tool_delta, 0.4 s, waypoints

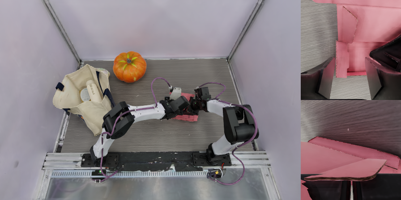R 197 945 455, -41 84 36, 84 50 -21, 0. L 131 901 458, 21 71 67, 98 -12 -17, 57. Camera 962, -2 87 50, 100 2 0

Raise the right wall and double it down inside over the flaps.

R494512502494497501500 L497497502502500501470
